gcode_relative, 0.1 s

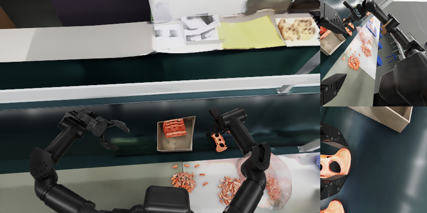R 539 -328 19, 5 3 -100, 42 -91 -1, 68. L 358 208 305, -33 -87 -37, -74 49 -46, 98. Camera 61 22 1287, 46 2 -89, 7 -100 1

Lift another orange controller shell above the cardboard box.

T1 G91 G1 X-1.0 Y-0.4 Z19.6 A-0.1 B0.1 C0.0 S50.2
T2 G91 G1 X0.0 Y0.0 Z0.0 A0.0 B0.0 C0.0 S97.6
